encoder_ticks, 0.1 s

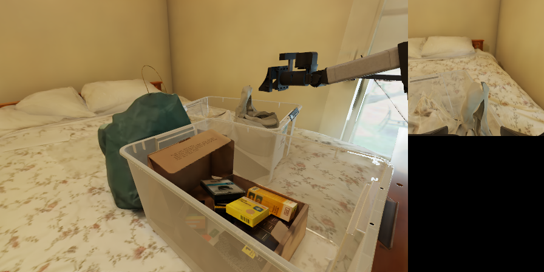R joints -8 111 89 15 0 -1, 594 -87 249, 98 -14 -12, -14 -99 1, 73. Camera 99 747 423, 68 -61 -41, -67 -74 0
1953,3307,3058,2220,2045,2038,73

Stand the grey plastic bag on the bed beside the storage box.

1946,3349,3074,2235,2048,2045,73
